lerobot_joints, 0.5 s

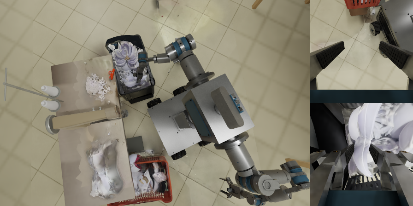R joints 78 -71 -68 -89 22 72 -2, 255 -540 -130, 20 -8 -98, -34 -94 1, 42. L joints -13 -65 64 -105 -86 31 79, 0 613 -104, 34 -15 -93, -43 -90 -1, 91. Torso joints 29. Base. Camera 306 -41 1394, -7 -14 -99, -90 43 0
{"right_j1.pos": 78.1, "right_j2.pos": -71.1, "right_j3.pos": -67.8, "right_j4.pos": -88.8, "right_j5.pos": 21.7, "right_j6.pos": 72.5, "right_j7.pos": -1.7, "right_grip.pos": 45, "left_j1.pos": -12.7, "left_j2.pos": -65.1, "left_j3.pos": 63.7, "left_j4.pos": -104.7, "left_j5.pos": -85.9, "left_j6.pos": 30.8, "left_j7.pos": 78.9, "left_grip.pos": 98, "t1.pos": 29.5, "forward.pos": 0.0, "left.pos": 0.0, "turn_left.pos": 0.0}

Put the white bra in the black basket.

{"right_j1.pos": 78.3, "right_j2.pos": -71.3, "right_j3.pos": -68.0, "right_j4.pos": -87.4, "right_j5.pos": 21.6, "right_j6.pos": 71.2, "right_j7.pos": -2.1, "right_grip.pos": 0, "left_j1.pos": -12.7, "left_j2.pos": -65.1, "left_j3.pos": 63.7, "left_j4.pos": -104.7, "left_j5.pos": -85.9, "left_j6.pos": 30.8, "left_j7.pos": 78.9, "left_grip.pos": 100, "t1.pos": 29.5, "forward.pos": -0.1, "left.pos": 0.1, "turn_left.pos": 0.0}
